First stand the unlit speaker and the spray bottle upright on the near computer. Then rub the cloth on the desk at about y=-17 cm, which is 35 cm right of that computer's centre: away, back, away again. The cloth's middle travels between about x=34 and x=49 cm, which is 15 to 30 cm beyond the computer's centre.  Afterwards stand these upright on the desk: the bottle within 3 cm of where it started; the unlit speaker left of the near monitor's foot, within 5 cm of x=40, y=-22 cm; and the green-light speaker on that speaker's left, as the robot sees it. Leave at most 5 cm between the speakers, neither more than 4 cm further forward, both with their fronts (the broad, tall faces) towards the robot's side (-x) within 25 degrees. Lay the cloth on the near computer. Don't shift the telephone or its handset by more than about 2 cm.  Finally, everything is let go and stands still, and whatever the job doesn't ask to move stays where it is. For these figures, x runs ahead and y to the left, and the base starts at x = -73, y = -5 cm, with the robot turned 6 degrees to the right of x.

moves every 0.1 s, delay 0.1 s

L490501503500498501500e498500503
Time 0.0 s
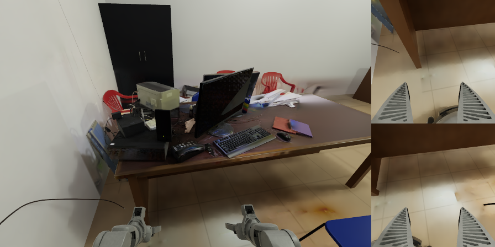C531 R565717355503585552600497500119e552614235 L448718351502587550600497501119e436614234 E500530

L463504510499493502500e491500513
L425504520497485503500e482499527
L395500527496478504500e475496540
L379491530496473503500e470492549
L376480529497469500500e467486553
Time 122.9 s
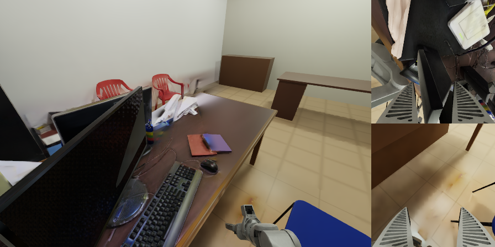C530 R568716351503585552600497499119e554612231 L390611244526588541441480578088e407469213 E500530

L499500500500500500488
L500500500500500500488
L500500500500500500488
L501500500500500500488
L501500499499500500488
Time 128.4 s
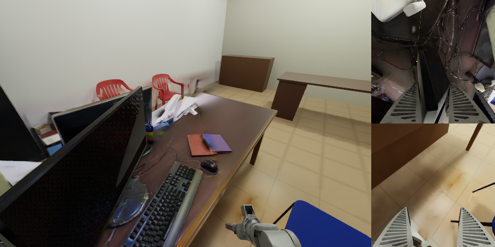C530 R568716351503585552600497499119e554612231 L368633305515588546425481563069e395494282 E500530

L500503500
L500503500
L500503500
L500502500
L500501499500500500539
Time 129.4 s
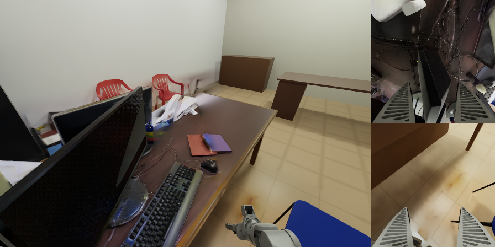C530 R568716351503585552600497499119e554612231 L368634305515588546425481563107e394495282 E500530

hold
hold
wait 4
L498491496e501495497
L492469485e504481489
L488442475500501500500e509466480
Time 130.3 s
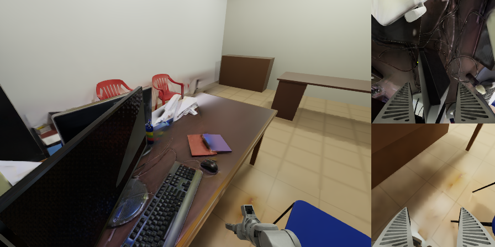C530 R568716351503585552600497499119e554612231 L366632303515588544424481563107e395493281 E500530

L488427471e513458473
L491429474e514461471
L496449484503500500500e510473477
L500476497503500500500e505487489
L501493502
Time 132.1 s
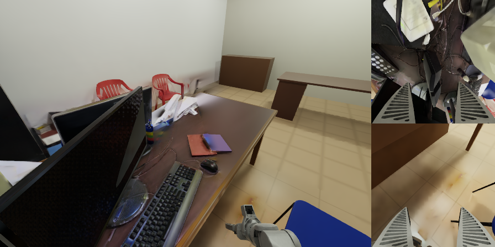C530 R568716351503585552600497499119e554612231 L362604289516588545425481563107e400477270 E500530

done
